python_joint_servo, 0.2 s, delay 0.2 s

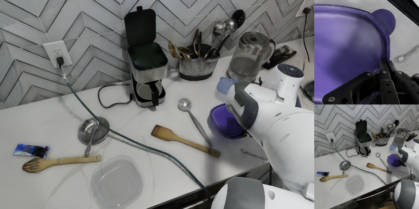R joints -26 3 -8 -123 3 126 -139, 461 -302 73, 1 2 -100, -98 -22 -2, 5. Camera 99 126 801, 61 -12 -78, -18 -98 1
arm.servo_j([-0.459, 0.051, -0.136, -2.138, 0.060, 2.205, -2.429])
arm.gripper.move(0.005)

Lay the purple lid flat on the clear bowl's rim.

arm.servo_j([-0.407, -0.130, -0.075, -2.252, 0.013, 2.136, -2.060])
arm.gripper.move(0.000)
